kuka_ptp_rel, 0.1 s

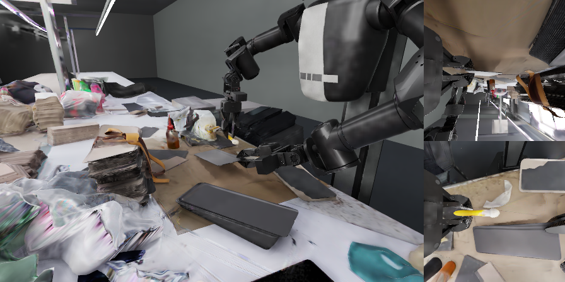R joints -60 -58 88 -134 -3 78 54, 317 -228 71, 0 0 -100, 100 -4 0, 19. L joints -46 54 -98 -101 136 -2 -16, 372 5 60, 42 -84 -34, 15 -31 94, 8. Camera 724 773 411, -29 -90 -32, -95 31 0

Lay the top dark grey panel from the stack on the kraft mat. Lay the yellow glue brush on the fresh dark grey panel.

R: PTP_REL {A1 -0.63, A2 4.49, A3 0.19, A4 5.40, A5 0.30, A6 -0.85, A7 0.71}
R: GRIP(0.0)
L: PTP_REL {A1 -1.50, A2 -0.11, A3 0.01, A4 -2.50, A5 1.24, A6 -1.50, A7 7.68}
L: GRIP(12.5)
